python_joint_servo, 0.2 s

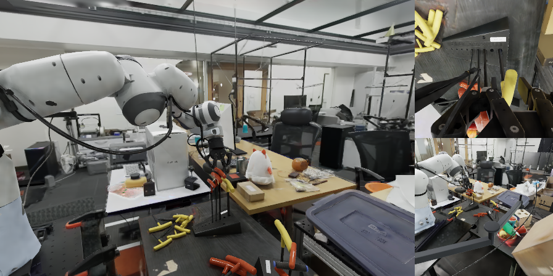R joints -9 73 48 -57 -66 93 146, 710 106 223, -11 -40 -91, 94 -34 3, 36. Camera 162 -579 570, 56 81 -20, 82 -57 -2
arm.servo_j([-0.153, 1.275, 0.834, -0.992, -1.158, 1.627, 2.548])
arm.gripper.move(0.036)

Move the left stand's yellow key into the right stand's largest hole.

arm.servo_j([-0.169, 1.289, 0.828, -1.004, -1.172, 1.677, 2.548])
